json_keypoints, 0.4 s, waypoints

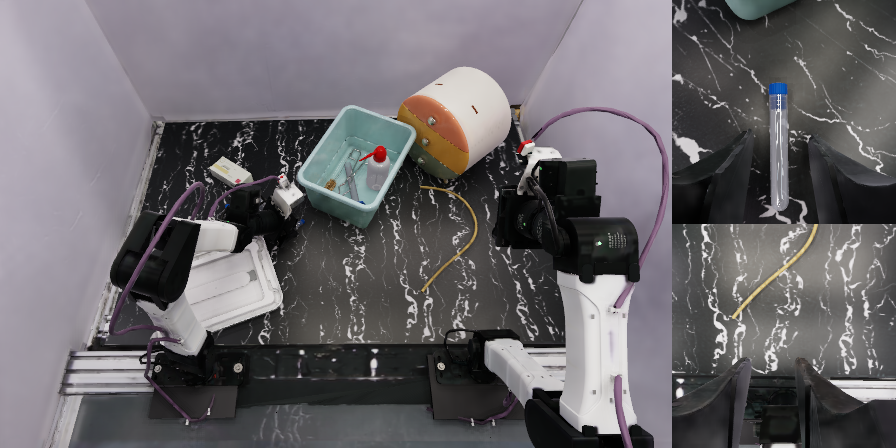R 178 -297 314, 66 1 -75, 1 -100 0, 32. L 354 127 22, 49 -64 -59, -79 -61 0, 39. Camera -179 -1 949, 50 1 -86, 0 -100 -1
{"right": {"points": [99.1, -298.1, 404.0, 177.8, -271.1, 313.6, 178.2, -323.5, 313.5]}, "left": {"points": [295.5, 203.7, 92.9, 331.3, 109.1, 22.1, 377.6, 145.0, 21.8]}}

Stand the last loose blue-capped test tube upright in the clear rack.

{"right": {"points": [99.1, -298.1, 404.0, 177.8, -270.8, 313.6, 178.1, -323.8, 313.5]}, "left": {"points": [294.6, 205.3, 90.0, 329.6, 110.3, 19.2, 376.3, 145.9, 18.7]}}
